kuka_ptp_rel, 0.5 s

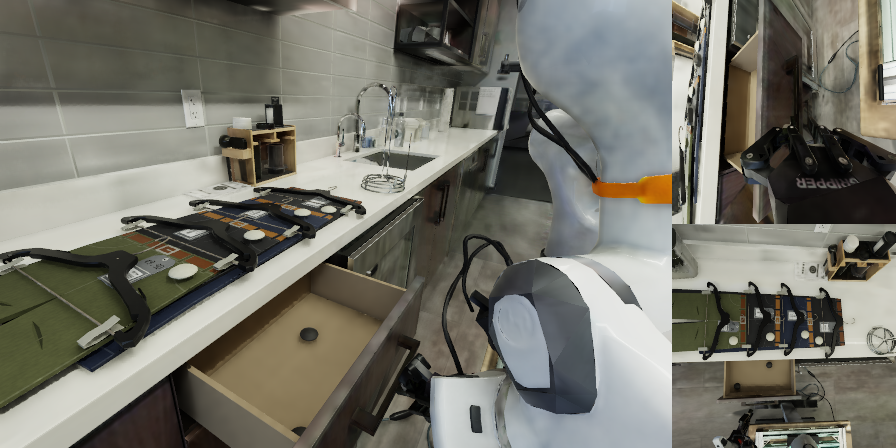R joints 61 26 21 -145 -65 118 57, 168 293 115, 63 -39 -67, -73 -3 -68, 28. Camera 80 649 523, 50 -78 -37, -83 -55 3

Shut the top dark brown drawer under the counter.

PTP_REL {A1 -0.61, A2 1.87, A3 -2.22, A4 -0.13, A5 -3.51, A6 1.47, A7 1.49}
GRIP(28.0)
